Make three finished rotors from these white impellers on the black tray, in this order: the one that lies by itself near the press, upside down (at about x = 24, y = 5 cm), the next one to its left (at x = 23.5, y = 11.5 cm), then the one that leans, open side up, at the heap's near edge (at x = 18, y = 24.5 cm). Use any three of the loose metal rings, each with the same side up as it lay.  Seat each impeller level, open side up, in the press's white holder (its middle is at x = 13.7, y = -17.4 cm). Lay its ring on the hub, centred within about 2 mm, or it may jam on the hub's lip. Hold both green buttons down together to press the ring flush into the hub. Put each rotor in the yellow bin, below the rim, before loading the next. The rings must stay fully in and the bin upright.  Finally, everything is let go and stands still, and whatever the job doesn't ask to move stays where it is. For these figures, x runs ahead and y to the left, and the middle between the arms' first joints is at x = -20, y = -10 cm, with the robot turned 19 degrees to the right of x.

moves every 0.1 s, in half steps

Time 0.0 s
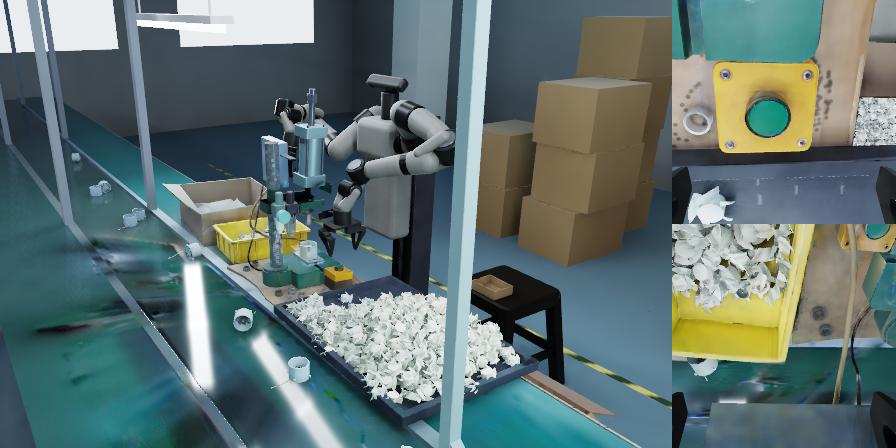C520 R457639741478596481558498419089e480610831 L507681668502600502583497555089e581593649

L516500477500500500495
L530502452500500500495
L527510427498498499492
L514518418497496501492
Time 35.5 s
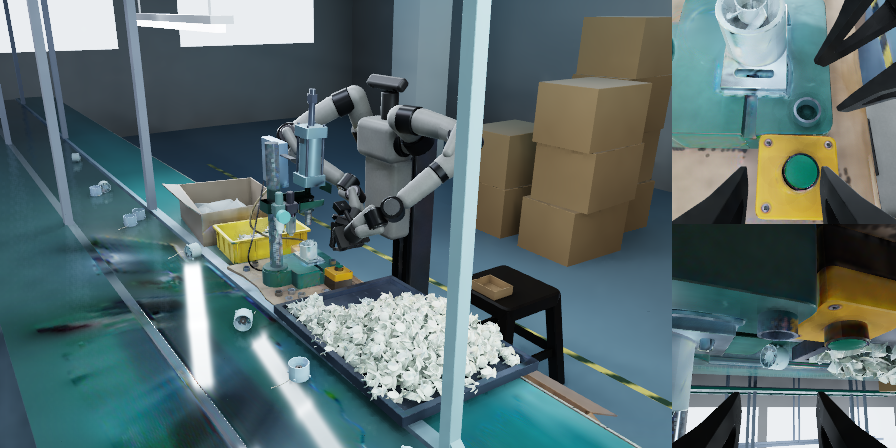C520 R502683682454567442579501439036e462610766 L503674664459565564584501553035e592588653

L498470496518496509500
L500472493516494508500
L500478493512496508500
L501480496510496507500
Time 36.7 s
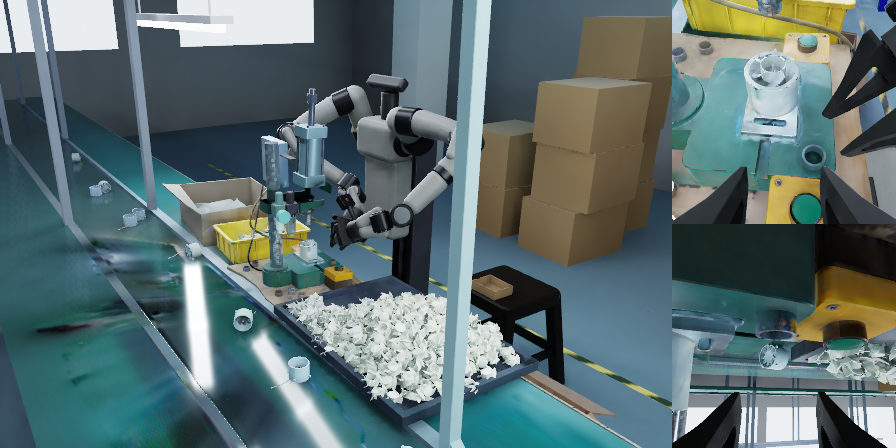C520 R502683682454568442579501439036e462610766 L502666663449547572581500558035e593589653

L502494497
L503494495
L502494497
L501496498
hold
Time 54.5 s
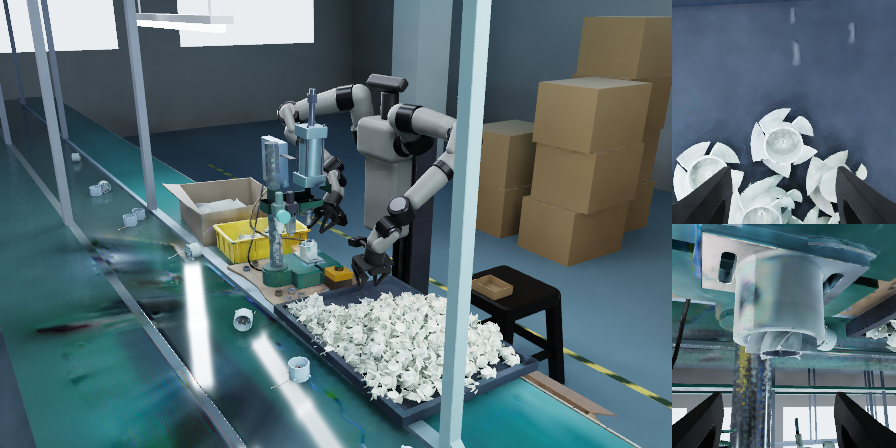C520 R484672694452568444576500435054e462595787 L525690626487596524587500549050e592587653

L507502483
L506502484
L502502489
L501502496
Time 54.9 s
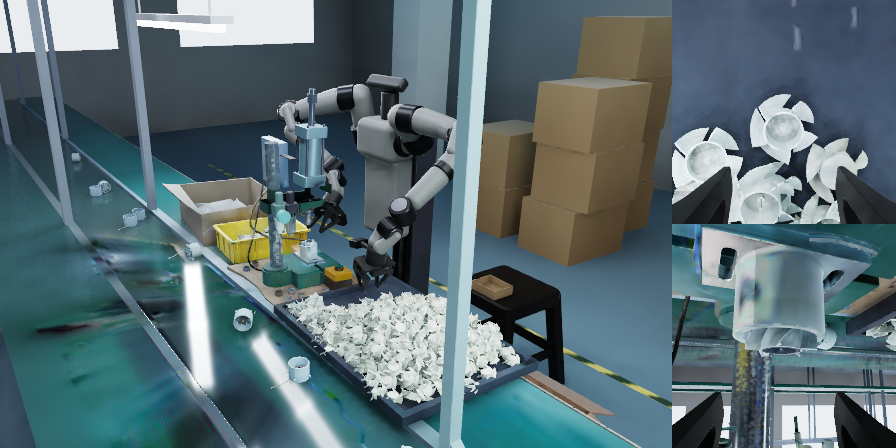C520 R484672694452567444576500435054e462594787 L525691625487596523587500550050e591588653

hold
L501500496
hold
L501500496
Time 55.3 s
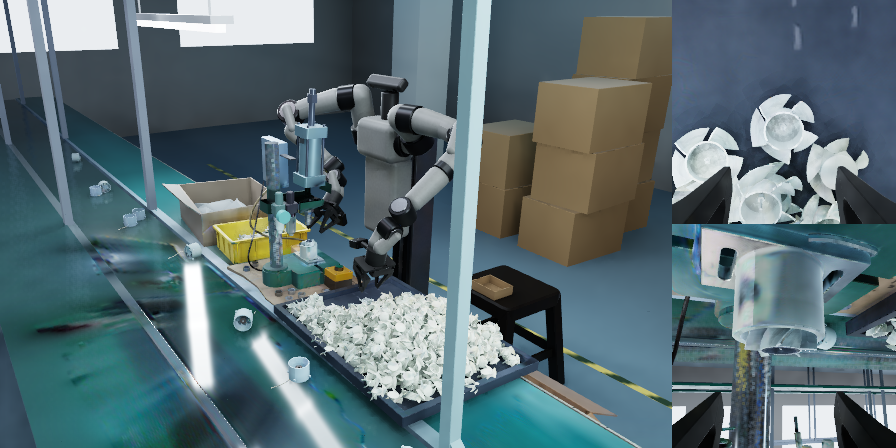C520 R484672694452567444576500435054e462594786 L525691624487596523587500550050e591588652

hold
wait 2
R494504494494500506500 L498524506
R491508489489500509500 L495548511
R493508493493500507500 L497542512
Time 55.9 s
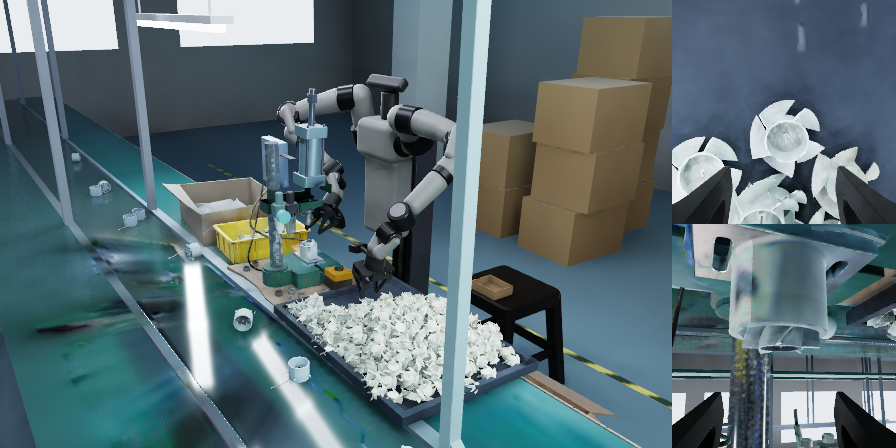C520 R483673693450563441576500435054e462595785 L525696625487596523587500549050e590590651

R494510494493502507500 L496536509
R491508489489502509500 L497534505
R493512493492502509500 L496532507
R493510493491500511500 L497528508
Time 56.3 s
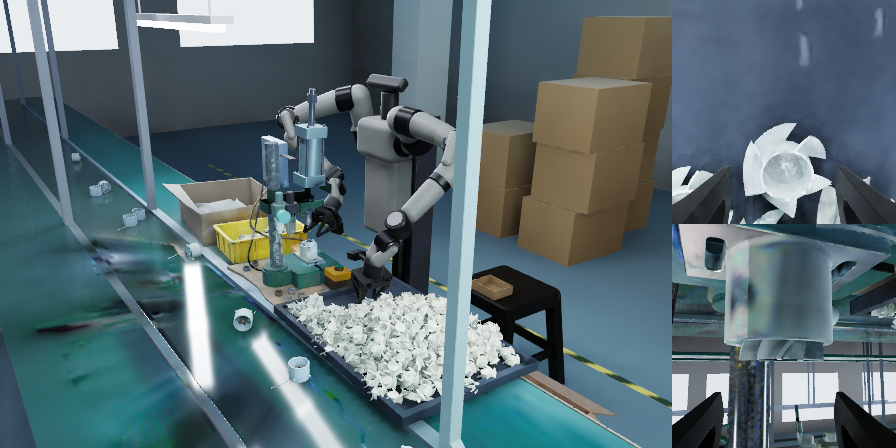C520 R481674691446556437576500435054e461599783 L524701627487596523587500549050e588594650

R491510489487500513500 L498520503
R492510494492502509500 L500514500
R496510495495502504500 L500506500
R497508493e499524502
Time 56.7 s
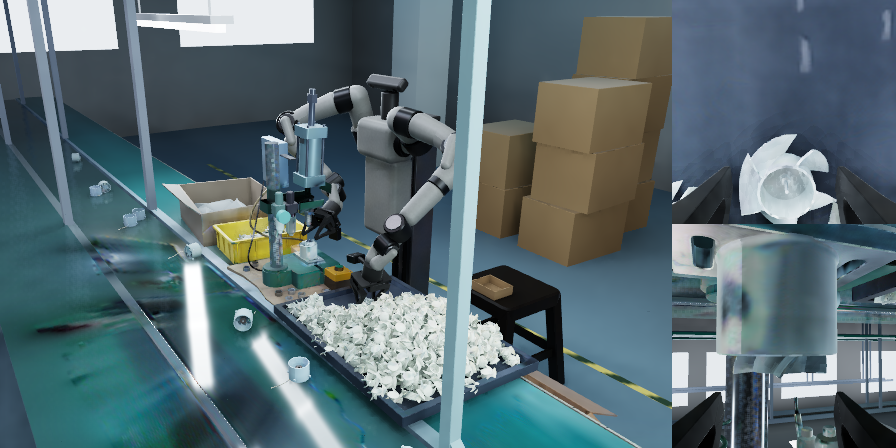C520 R480676689444549434576500435054e461603781 L524703627487596523587500549050e588595650

R496512495498502503500e501524503
R495510497
R491508496
R496504492497500501500
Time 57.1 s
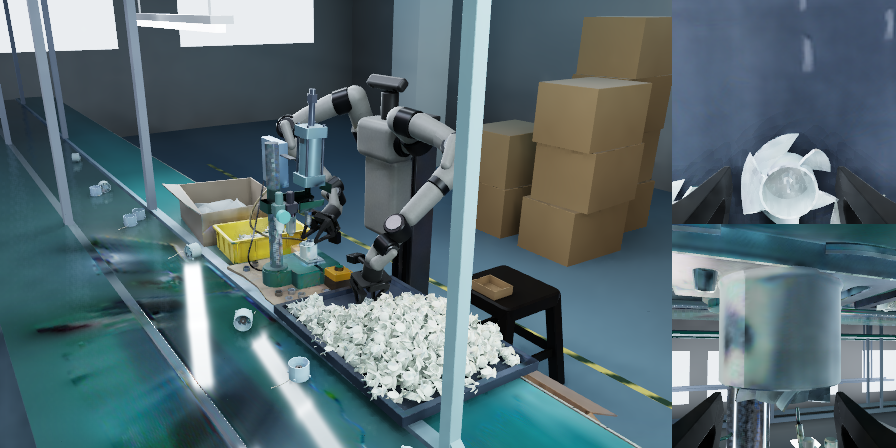C520 R480679689443549434576500435054e461606781 L523703627487596523587500550050e588595650

R497504491
R497502493
R499498494
R501494496
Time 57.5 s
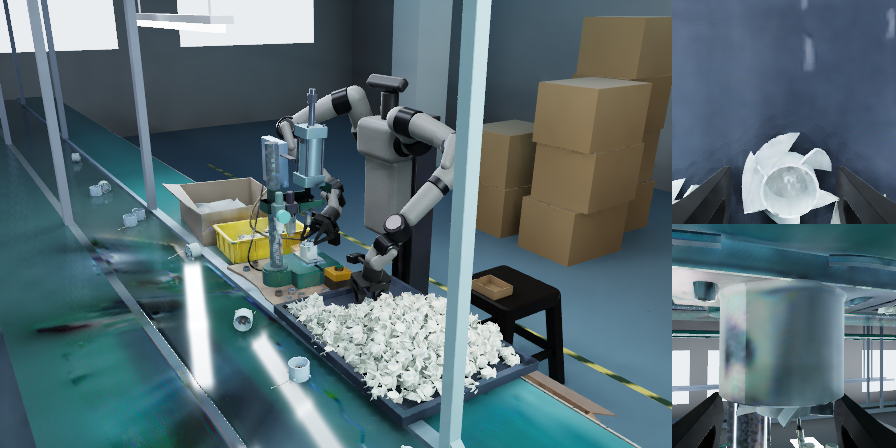C520 R479680689443549434576500435054e461607781 L523703627486596523587500550050e588595650

R499496494
R499496494
R499496494
R499496497
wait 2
R500498500499500502495 L500500500498500499495
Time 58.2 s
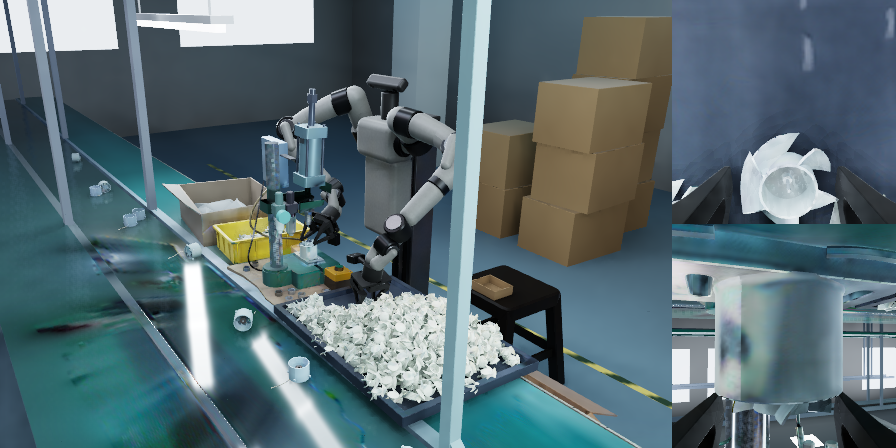C520 R479680688443548433576500435053e461607781 L524704627487596523587500550049e588595650

R500500500500500500495 L497500501498500499495
R499502502500502500492 L499500502500500500492
R499502502502502501492 L498500503502500501492
R500500500502500501492 L496498502500500500492
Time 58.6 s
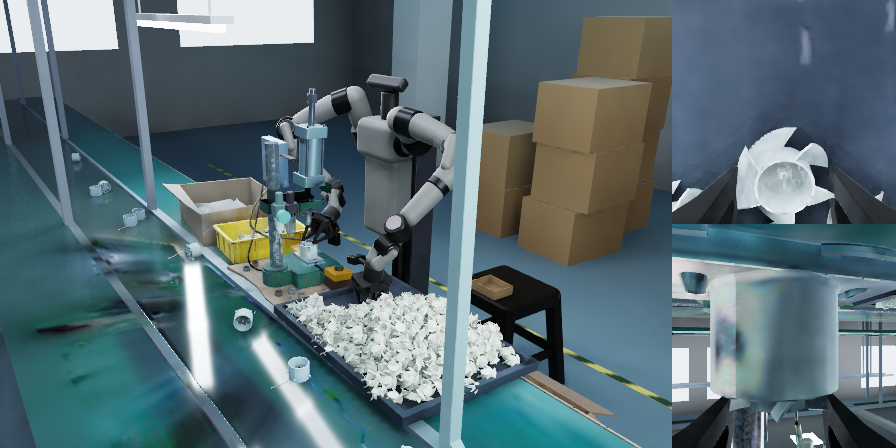C520 R479679688443547433576500435042e461608781 L524704627487597522586500550042e588595650

R499500502502500501492 L497498501500500500492
R500500500500500500492 L497498501500500500495
R502502501500500500495 L499500502500500500495
R500500500500500500495 L499500502500500500506
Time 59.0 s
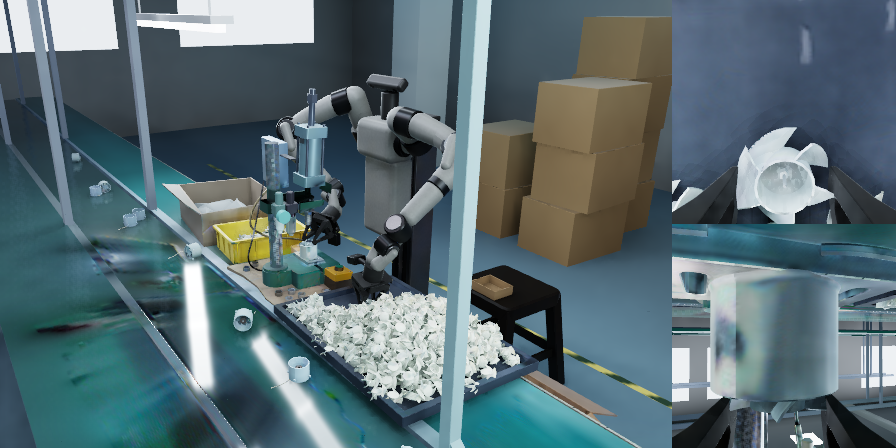C520 R479679688443547433576500435041e461608781 L524704627487597522586500550042e588595650

R500500500500500500506
hold
hold
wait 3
R499486502 L499470502
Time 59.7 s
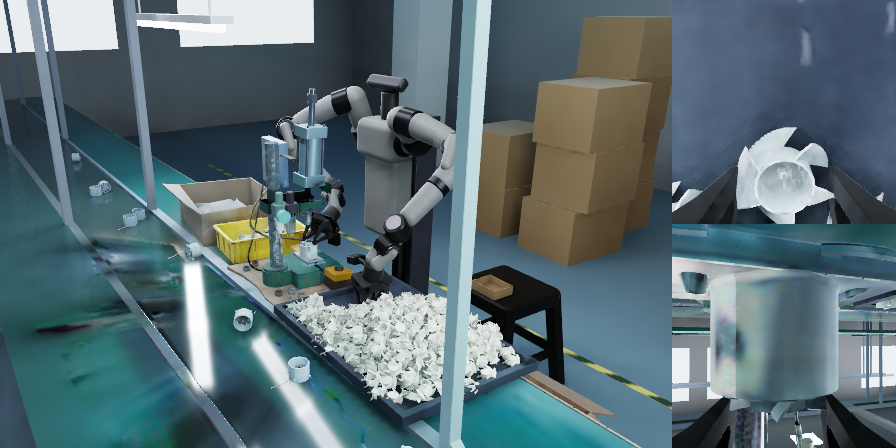C520 R479679688443548433576500435041e461607781 L524704627487597522587500550042e588595650

R496472502 L499440502
R500470522504502498500 L489430519499502502500
R503478538505504496500 L490438529497502501500
R504484544508504496500 L488454547
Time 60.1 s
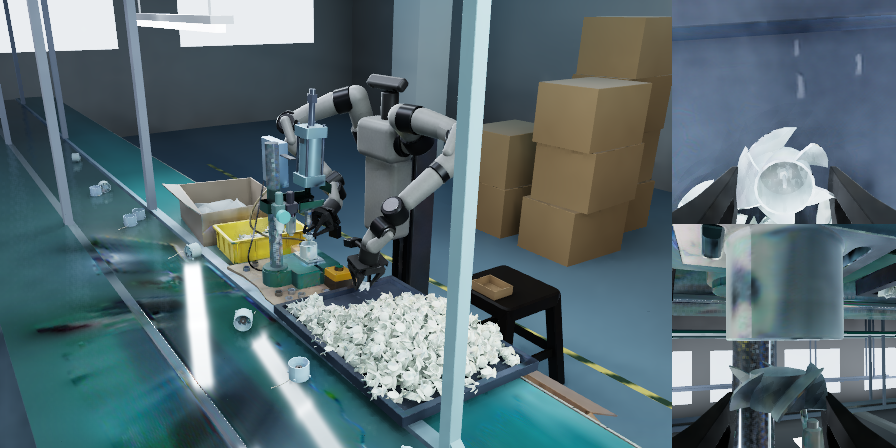C520 R480674692443550435575499434041e461602785 L521692633487597522588501548042e591588652

R499494559510508492500 L483464551501504498500
R495492569511510491500 L481468553499504497500
R494496578512510489500 L476468561500508500500
R494496552508506491500e515480556 L485480540
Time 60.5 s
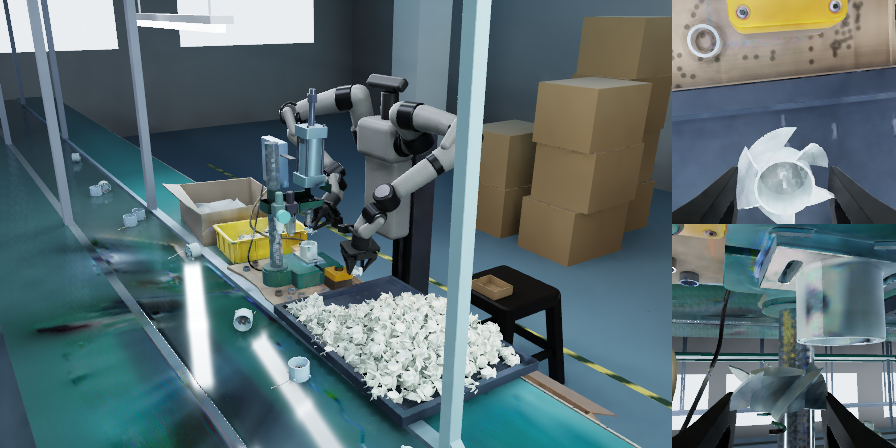C520 R480673705443558442571500429041e464595794 L516686645488596524590500544042e592585654

R483496547507506493500e521480562 L486488539
R474498557509508489500 L481492550501502498500
R468498570511512488500 L469488571504506501500
R473496551507508493500 L476490547
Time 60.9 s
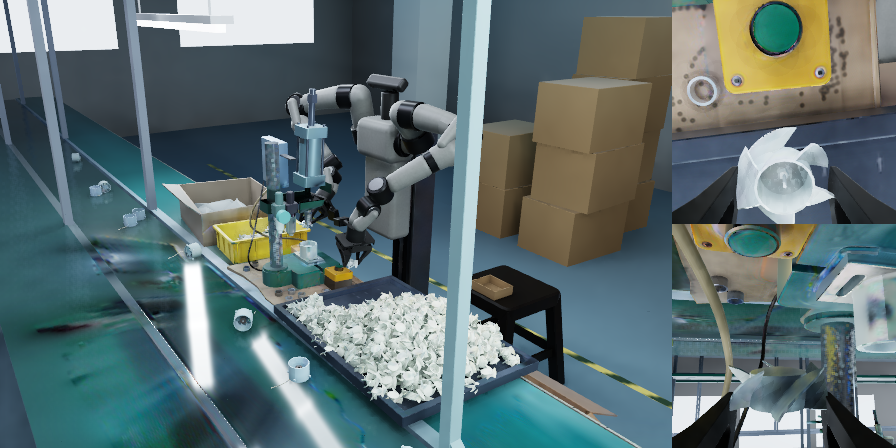C520 R474673715443565449566500425041e469589806 L513684654489596524590499543042e591585654

R477498552508508491500 L474496550503504499500
R475498558508508488500 L471504558504502498500
R466496571511510488500e562462573 L461504575506506499500
R475498551507508493500e546478553 L474502553504504501500
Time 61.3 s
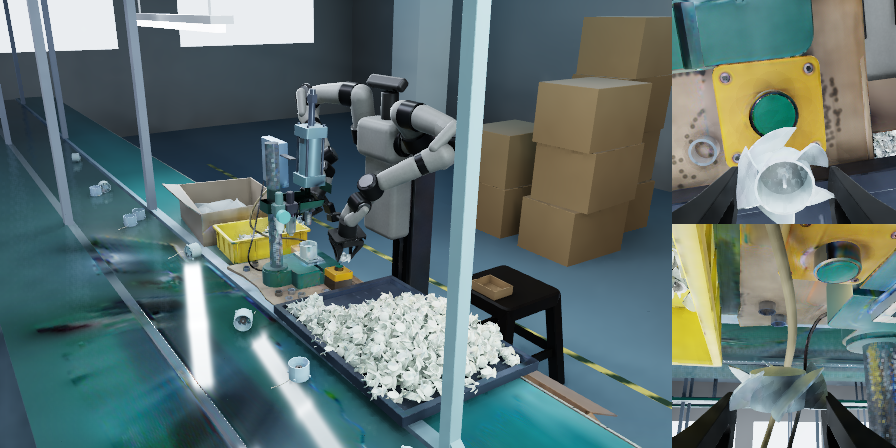C520 R469673727445572457563501422041e478582817 L507685665491596527591497541042e587588652

R473496544506508492500 L477508542
R473504551507506486500 L473514544502500501500
R458502566509510487500 L468520558
R465496544506508492500 L474512550
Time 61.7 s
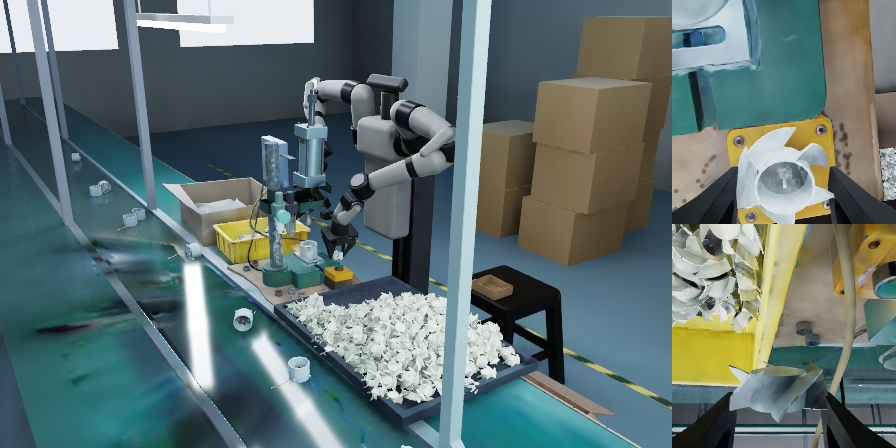C520 R465674737450579464559500419041e486578824 L502686673490596526591498541042e583592650

R466504547507508490500 L487518534
R466508554507506486500 L486522524
R456510569510508485500 L483528525
R469504546506506492500 L491522518
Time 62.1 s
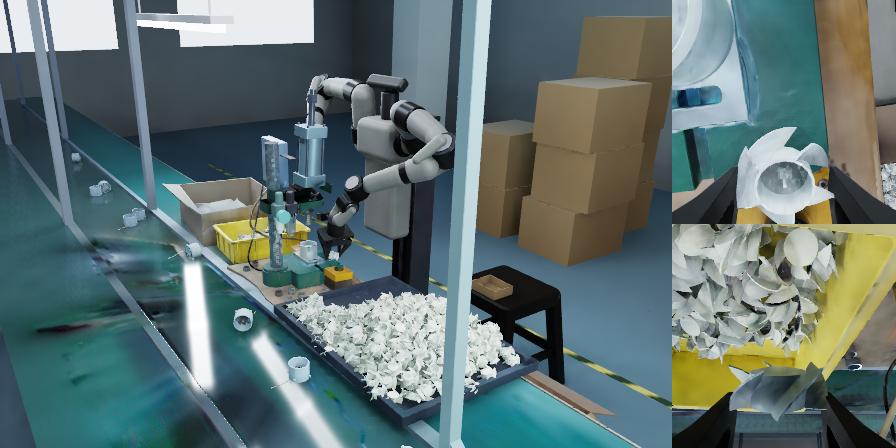C520 R458676748456585471555500417041e492575828 L499690679490596528591497541042e579596649

R472504541506506492500 L495518504
R470510552507506486500 L499518497
R455510566510510485500 L498522499
R469506546507508490500 L500516500
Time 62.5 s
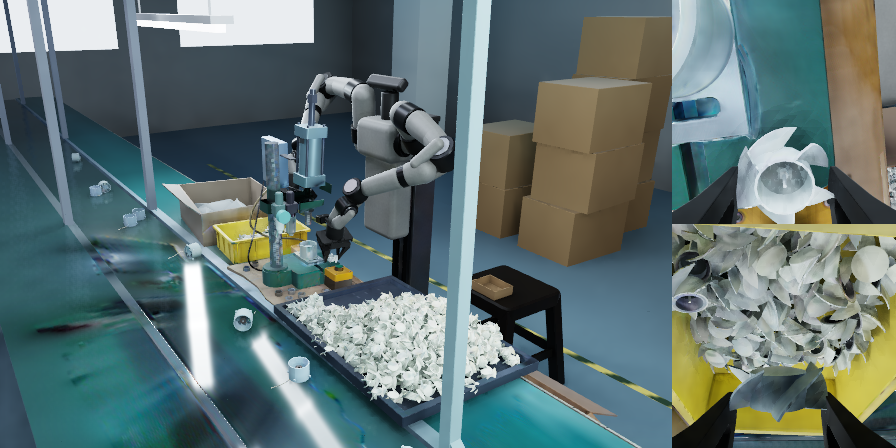C520 R452678758462590478551501414041e494574829 L498692679490596528591497541042e577598648

R482522534504504491500 L501510498e490498501
R482538534505504489500 L501506496e493494500
R478544540507504490500 L498502496
R495542518503502492500 L498500496
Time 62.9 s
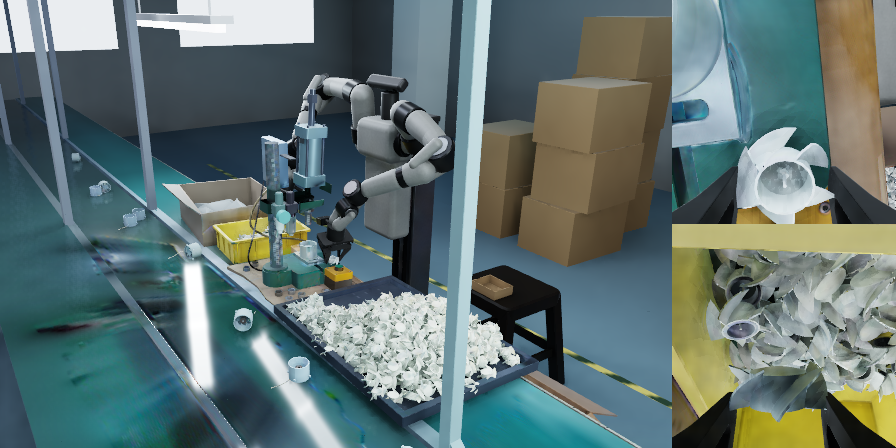C520 R447684765466593483548501412041e491575828 L499693679491596528591497541042e576598648

R503538502 L498500496
R505534496
R504528498
R503522499
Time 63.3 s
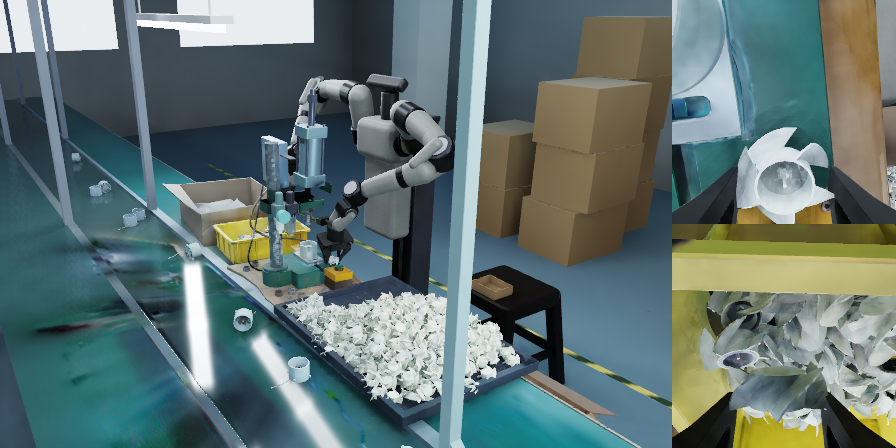C520 R447690765467593483548501412041e487577826 L499694679491596528591497541042e576598648

R506518499
R503514499
R503514499
R503514499
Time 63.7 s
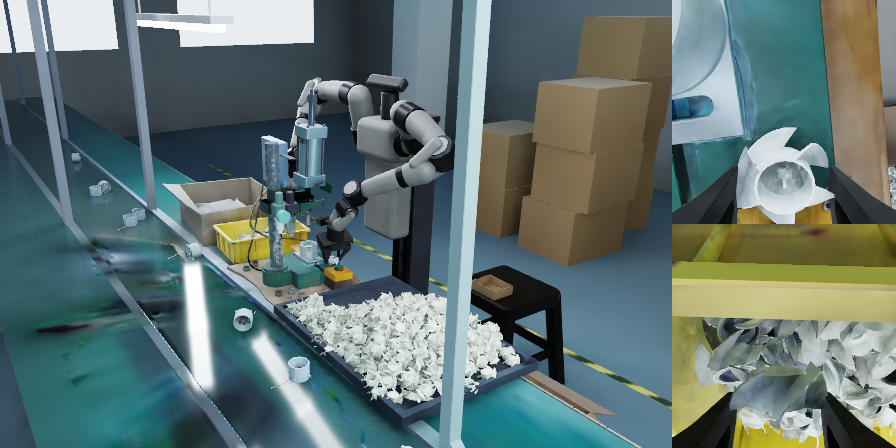C520 R447692765467593483548501412041e486578825 L499693679491596528591497541042e576598648

R504514501
R506514499
R506512499
R503506499
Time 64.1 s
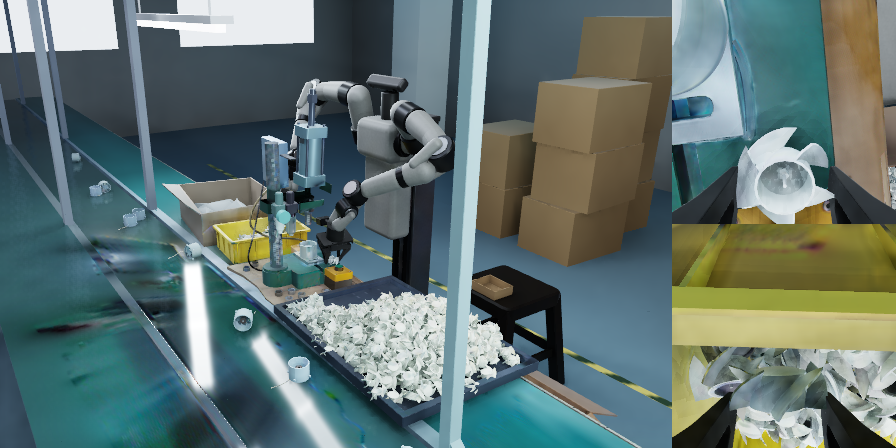C520 R447694764467593483548501412041e484579824 L499693679491596528591497541042e576598648

R502504501
hold
hold
hold
hold
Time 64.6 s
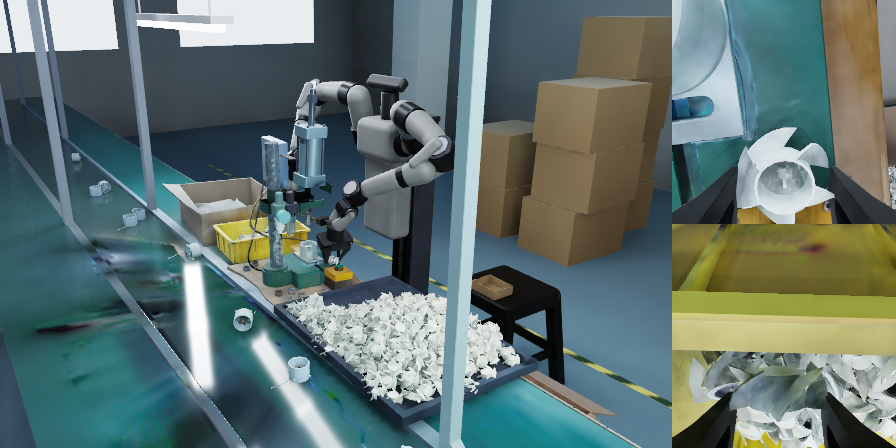C520 R447695765467593483548500412041e484580824 L499693679491596528591497541042e576598648

hold
hold
hold
R500500500500500500515 L500500500500502500514
R500500500500500500515 L500500500500502500511
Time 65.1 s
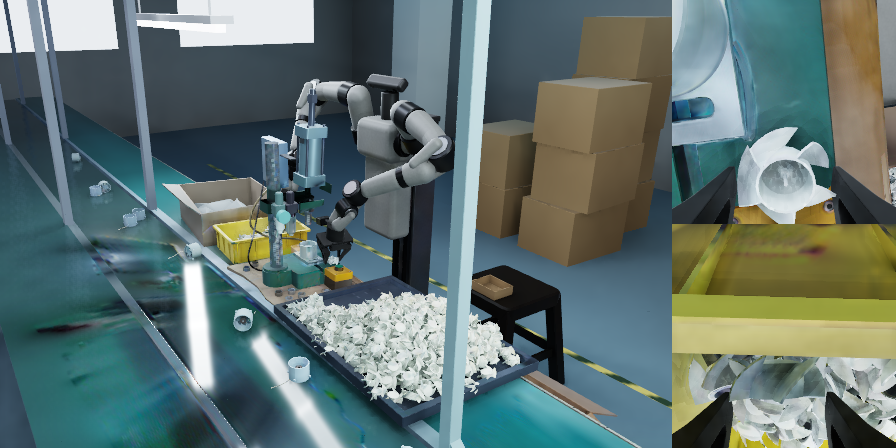C520 R447695765467593483548500412049e484580824 L499693679490596528591497541049e576598648

R500500500500500500511 L500500500501500498508
hold
hold
hold
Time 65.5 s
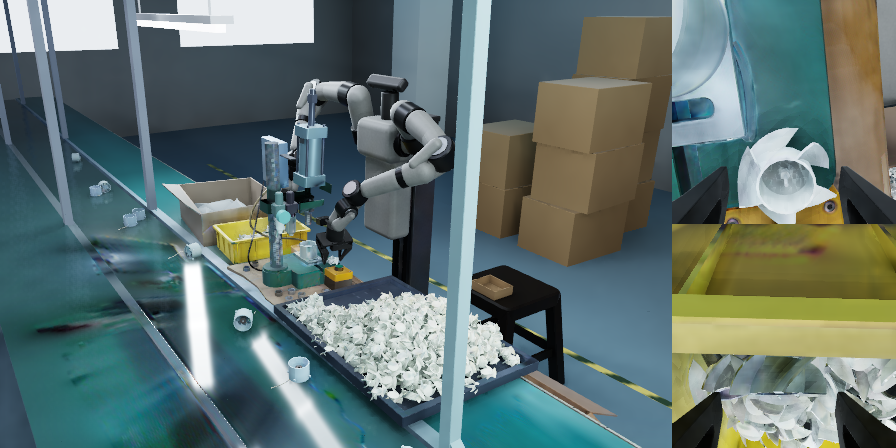C520 R447695765467593483548500412055e485579824 L499693679491596528591497541053e576598648

hold
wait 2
R500468500 L503474488
R498436499 L505446475497500501500
R497422498 L505446446493498503500
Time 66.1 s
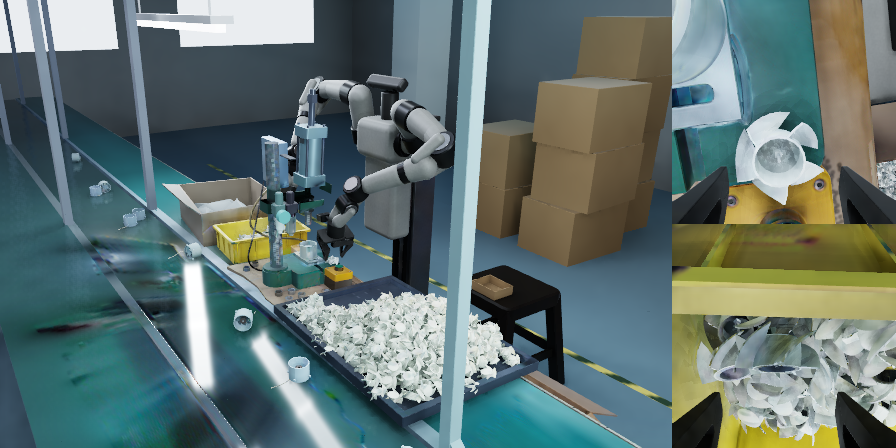C520 R449689765469593483549500413055e488577826 L500688677492596528591496540053e578595649

R495428497 L505462428492498504500
R498434496 L511480423493498503500
R497456498 L512490443494498501500
R513466480497496508500 L500504457493510503500
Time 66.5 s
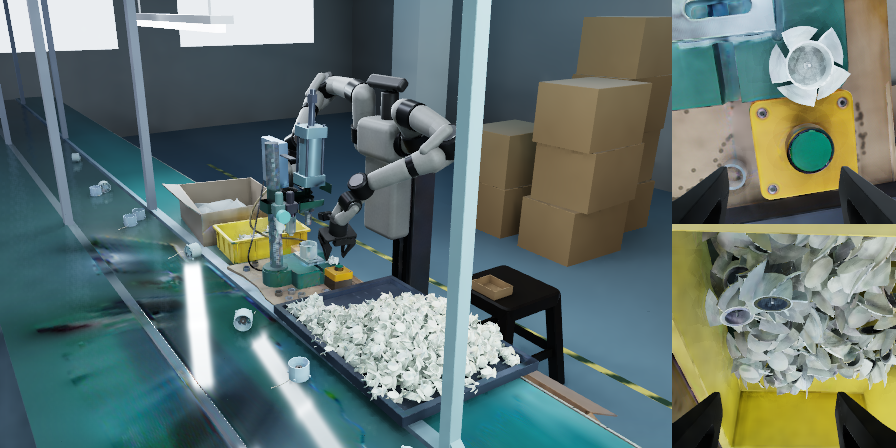C520 R449679764468593482549500413055e495573829 L501685666490596525592499540053e582590650

R534468460495494511500 L490514462494522506500
R541468450493494510500 L488518453492522504500
R538480454493494510500 L490522469496522502500
R541488450494494513500 L487522477498524503500
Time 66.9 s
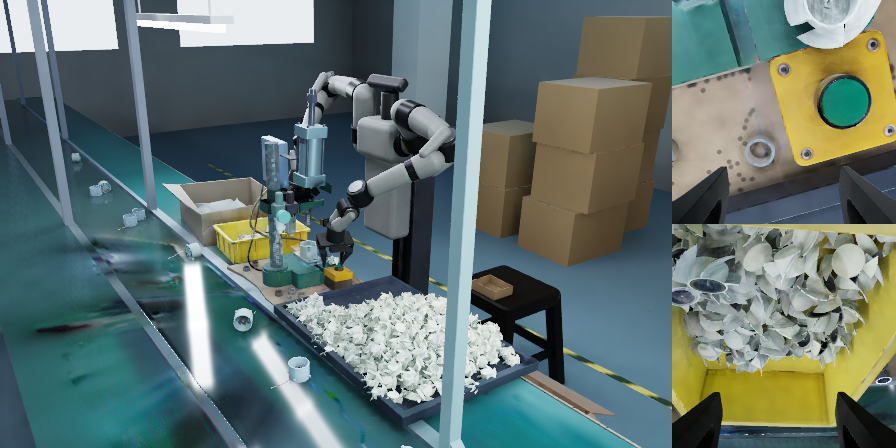C520 R456674754463590476553499415055e497573830 L499688657491597523597503525053e581592649

R550492444494494513500 L486520474498524503500
R533492457496494509500 L491514482499516502500
R537496460496494507500 L491516482496516502500
R543498454494494508500 L488520478496522502500
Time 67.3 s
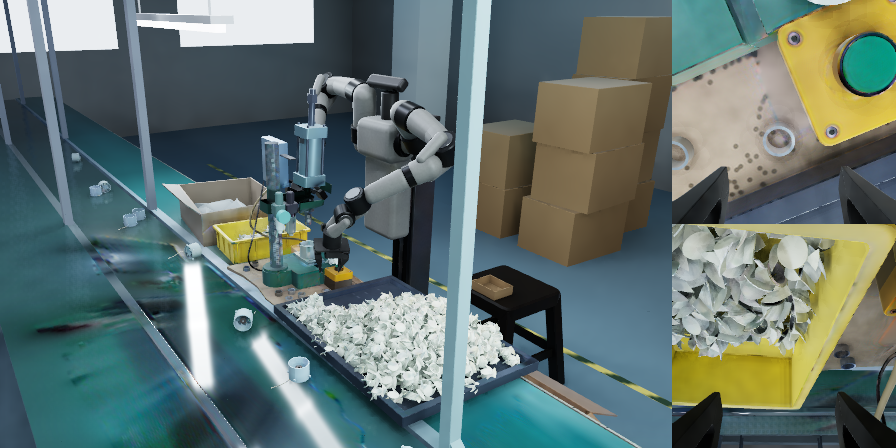C520 R464673745457585471556500417055e494574829 L497691653492597522599505512053e578595648

R556498441493492510500 L488522471498524503500
R538496458496494507500 L491516482499516502500
R536498461496494507500 L486514486499516502500
R540498455496492509500 L476516486498522503500
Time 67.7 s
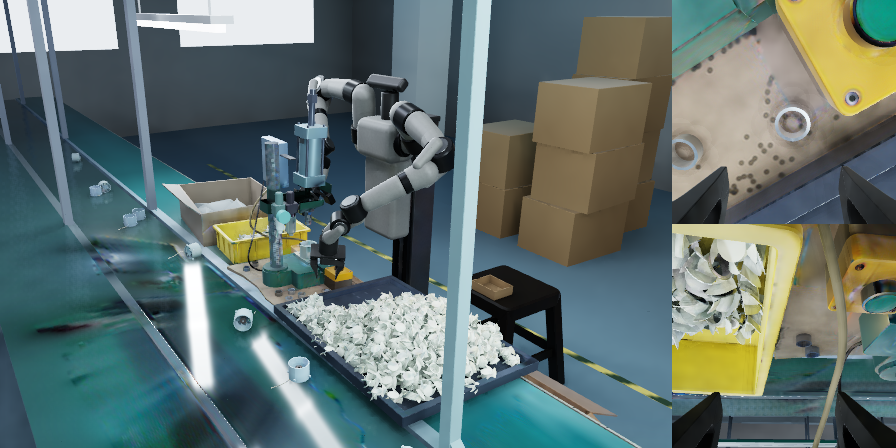C520 R470673738453582466559500419055e489576826 L495694650494597523600506501053e575599647

R559500441494488508500 L471518478495524504500
R541498457495492504500 L482514491497518501500
R538504461495494504500 L469512499499518502500
R541504453496494507500 L452510499498522503500
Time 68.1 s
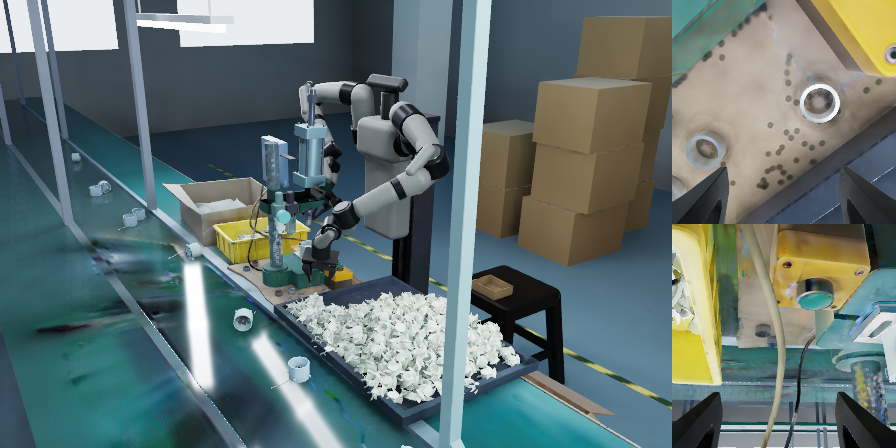C520 R479673727451577460564500423055e478582817 L488696646495598521599508485053e568604647

R557508440494488506500 L438510499497526505500
R537506462496492502500 L461508505498518503500
R532506464498494503500e467546463 L468508505499512502500
R533504455497494508500e463558451 L467508502499516502500
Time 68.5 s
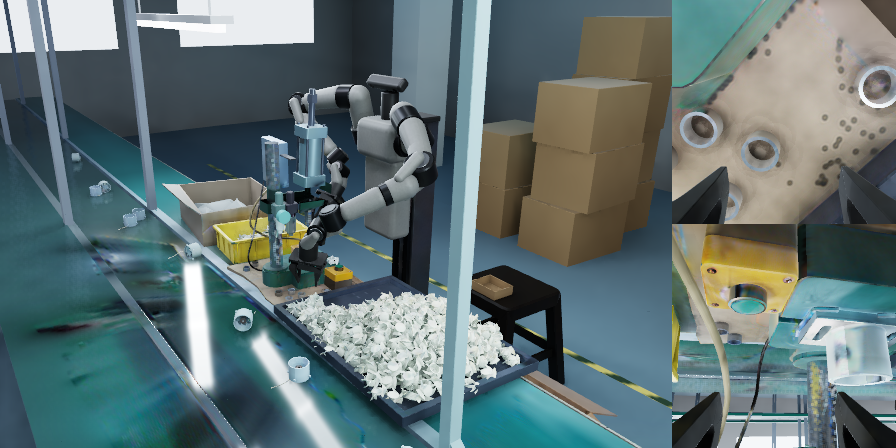C520 R488674719452575455568500427055e469591808 L480698646496598520596510473053e561609647

R550504437493490507500 L460510495496518502500
R535502459495494504500 L468504505499514502500
R524504453497494505500 L486504507
R520508441497496505500
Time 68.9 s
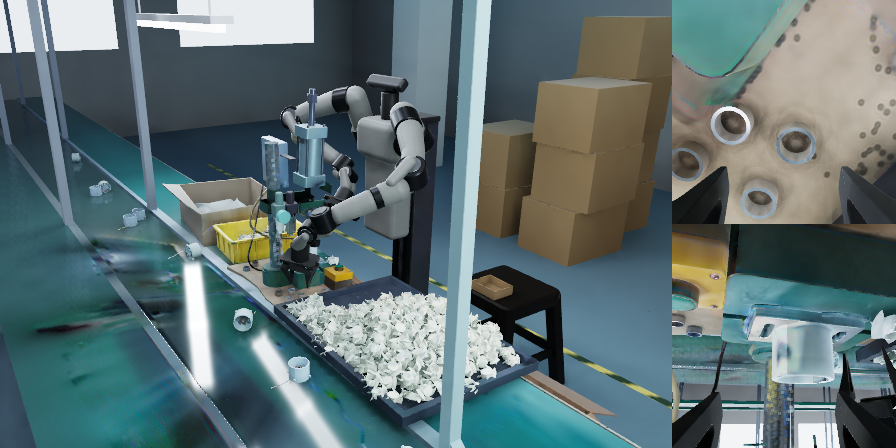C520 R494676709451571450572500431055e464601796 L475698646496598520593510466053e555612648

R530508426494494506500 L502502497
R527506453496496502500 L502502497
R515508452499496502500 L502502497
R505512443499498502500
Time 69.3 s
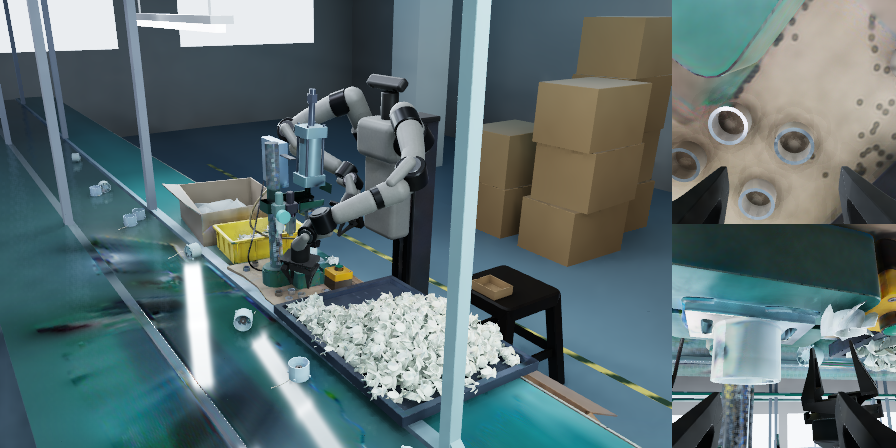C520 R498678698452569446574499433055e461610785 L475698646497598520593510466053e555612648

R505512436
R512512453501498503500
R507508461
R502508468
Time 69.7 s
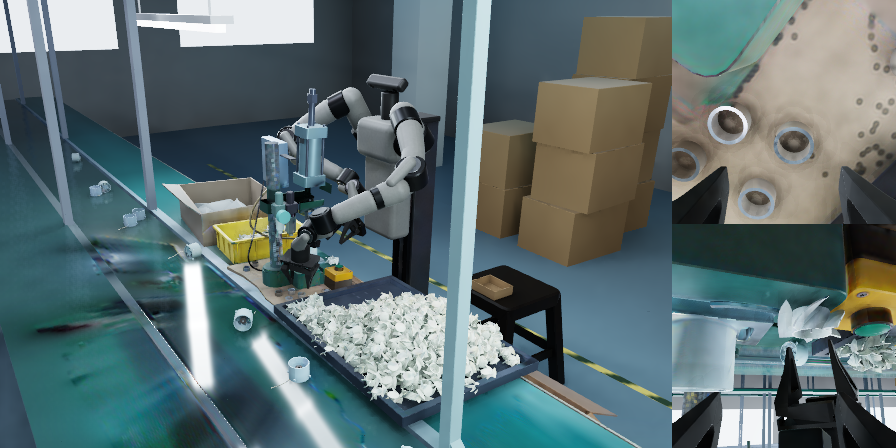C520 R500680688452568444575499434055e462616776 L475698646497598520593510466053e555612648

R500504471499500502500e502502472
R499504480e502498475
R501502481
R498502484
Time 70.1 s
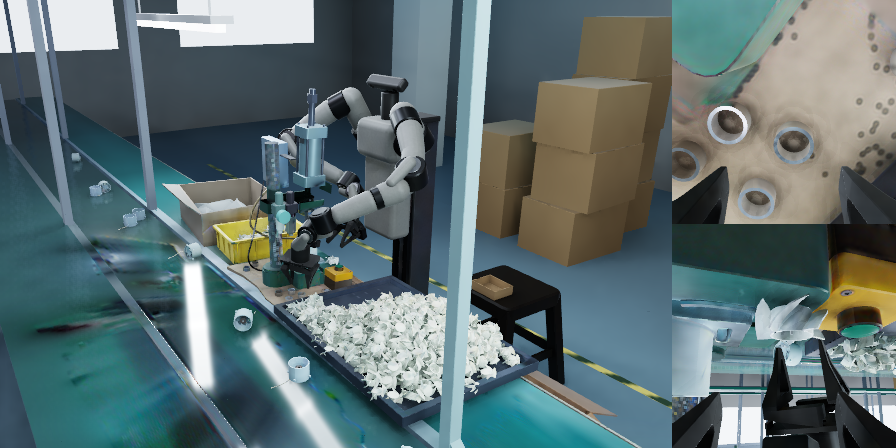C520 R501681684452567444576500435055e462617772 L475698646497598520593510466053e555612648

R499502487
R496498488
R498500489
R498500489502500501500
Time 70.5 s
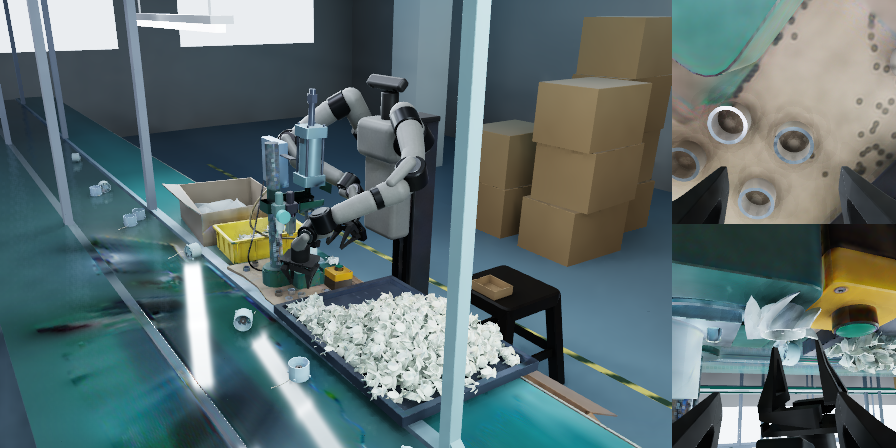C520 R500681682452567444575500434055e462617770 L475698646497598520593510466053e555612648

R499500490
R499500494
R497500498
R496500499
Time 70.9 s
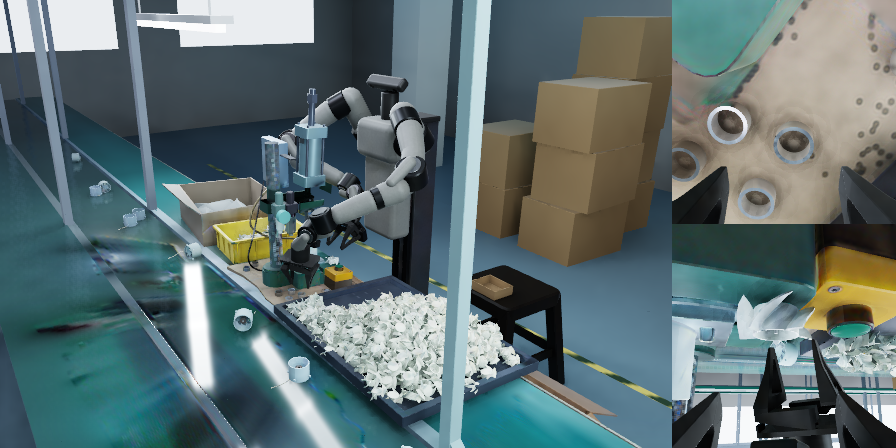C520 R501681681452567444576500435055e462618769 L475698646497598520593510466053e555612648

R496500499
hold
hold
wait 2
R495506497494500506500 L503518499500500500495
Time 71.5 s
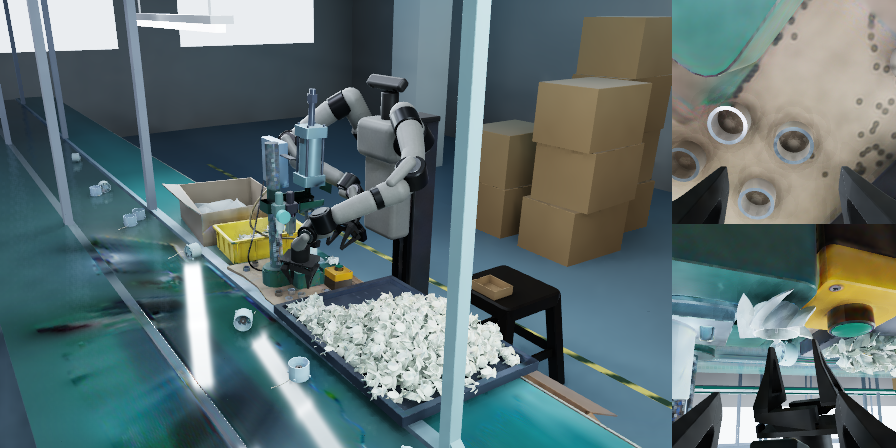C520 R500681681451567444576500435055e463618769 L475699646497598519593510466052e555613648

R492512494488502511500 L504534501500500500495
R493518493485502512500 L504540505502498501492
R497520493485502512500 L499532512503500502492
R492516490484504513500 L494520508502500501492
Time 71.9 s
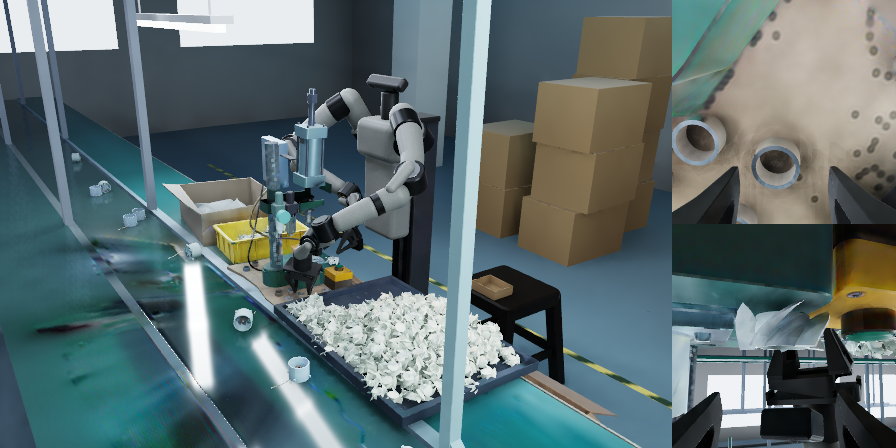C520 R497684679444556438575501433055e464622768 L477705645497598519594509466041e555616649

R496516492485504512500 L494516506502500501492
R502510497491502506500 L493508507501502503494
R504510498495500504500 L494504506
R502510497495500504500e505498482 L497500505
